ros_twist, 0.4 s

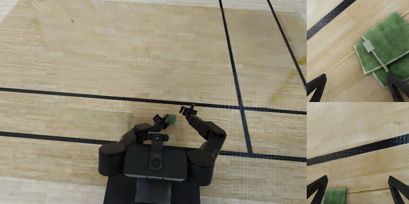R 569 -249 138, 77 7 -63, -12 -96 -26, 99. L 492 -35 32, 69 -16 -70, -51 -80 -31, 98. Camera -117 9 1459, 48 3 -88, 9 -100 1

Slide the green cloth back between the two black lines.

right_twist: {linear: {x: 0.000, y: 0.000, z: 0.000}, angular: {x: 0.00, y: 0.00, z: 0.00}}
right_gripper: {position: 0.099}
left_twist: {linear: {x: 0.003, y: 0.072, z: -0.003}, angular: {x: 0.01, y: 0.03, z: 0.12}}
left_gripper: {position: 0.099}
